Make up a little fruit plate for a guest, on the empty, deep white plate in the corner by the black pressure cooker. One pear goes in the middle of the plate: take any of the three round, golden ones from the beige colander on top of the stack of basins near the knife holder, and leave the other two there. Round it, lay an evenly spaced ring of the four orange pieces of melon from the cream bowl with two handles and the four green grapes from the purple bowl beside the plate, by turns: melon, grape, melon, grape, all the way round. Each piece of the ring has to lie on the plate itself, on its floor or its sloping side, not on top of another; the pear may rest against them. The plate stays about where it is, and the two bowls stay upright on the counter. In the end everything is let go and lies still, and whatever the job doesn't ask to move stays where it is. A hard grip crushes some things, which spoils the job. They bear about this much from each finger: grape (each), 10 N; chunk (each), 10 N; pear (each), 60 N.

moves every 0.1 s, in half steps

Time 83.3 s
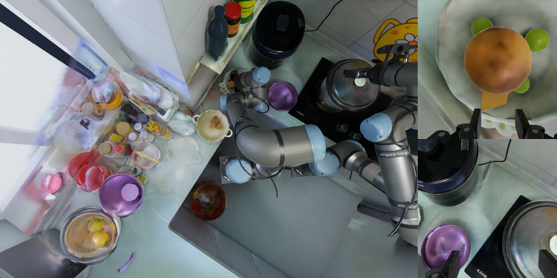C585 R655698341496588547600499509088 L538785357469593521538532413042

L462442378516436456518
L443468367515424450518
L426494361512414445517
L426498363508414445500
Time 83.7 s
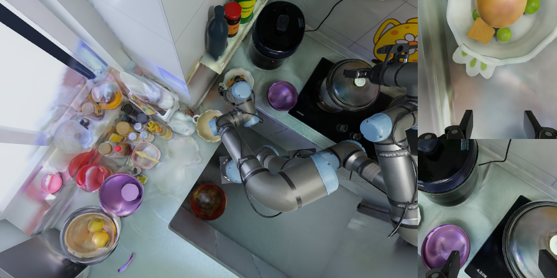C585 R655698341496588547600499509088 L527779332490598519581519445060

L424502364501414446500
L427500367497418447500
L437502386494430455500
L446502404493440461500
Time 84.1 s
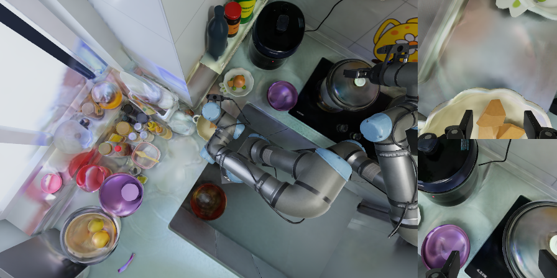C585 R655698341496588547600499509088 L515779309513598518599489491060

L466502437493460475500
L477500459494474483500
L492500485497490494500
L495500493499494496500
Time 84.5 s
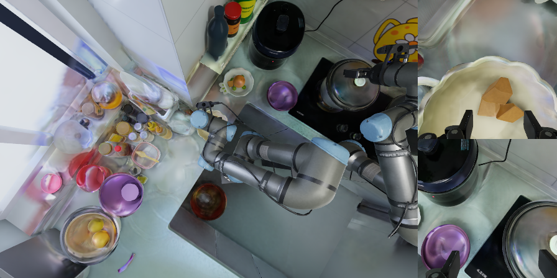C585 R655698341496588547600499509088 L511779302520597517598479507060

hold
hold
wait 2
L503524505
L509548509
